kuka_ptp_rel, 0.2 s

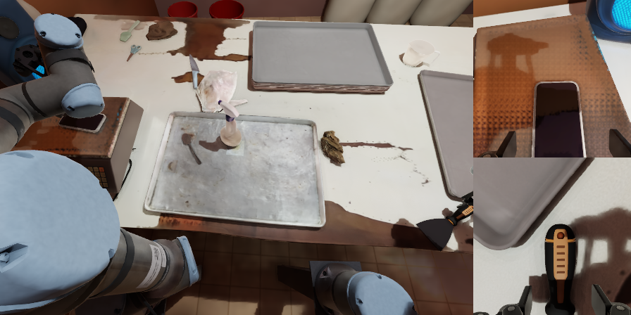R joints -139 -107 -117 -46 90 11, 230 -773 49, 0 0 -100, -87 -49 0, 60. L joints -64 -94 -110 -43 117 -48, 521 543 257, 11 56 -82, 98 -19 0, 88. Camera 83 4 773, 44 1 -90, 1 -100 -1

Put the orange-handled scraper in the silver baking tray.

R: PTP_REL {A1 0.00, A2 -0.17, A3 -0.07, A4 0.24, A5 0.00, A6 0.00}
R: GRIP(60.2)
